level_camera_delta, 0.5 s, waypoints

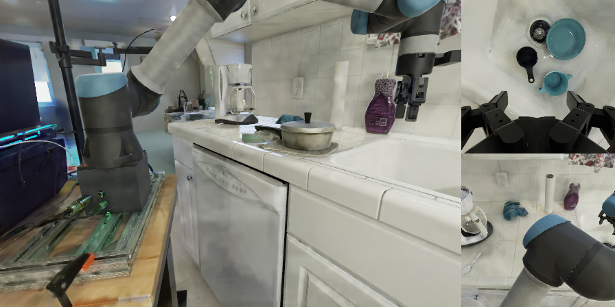R 465 84 606, -1 100 -3, -36 -4 -93, 85. Camera 184, -1 28 96, 100 2 0

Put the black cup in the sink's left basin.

R496491498498500500501
